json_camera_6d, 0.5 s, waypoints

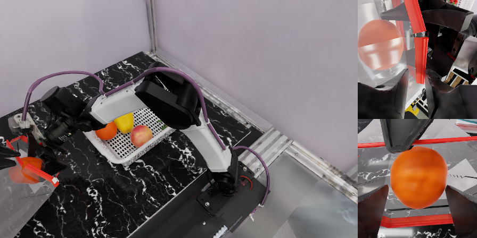R -396 129 633, -71 68 -18, -67 -56 49, 86. L -413 95 563, 53 2 85, 46 -85 -26, 25. Camera 698, 0 -64 -77
{"right": {"position": [-0.396, 0.129, 0.633], "rotation": [-0.231, -0.469, -0.853, -0.666, -0.563, 0.490], "gripper": 0.086}, "left": {"position": [-0.413, 0.095, 0.563], "rotation": [-0.718, -0.525, 0.457, 0.455, -0.851, -0.262], "gripper": 0.025}}

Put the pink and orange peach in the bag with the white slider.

{"right": {"position": [-0.326, 0.040, 0.616], "rotation": [-0.297, -0.483, -0.824, -0.652, -0.527, 0.544], "gripper": 0.088}, "left": {"position": [-0.413, 0.095, 0.563], "rotation": [-0.718, -0.524, 0.457, 0.455, -0.851, -0.262], "gripper": 0.000}}
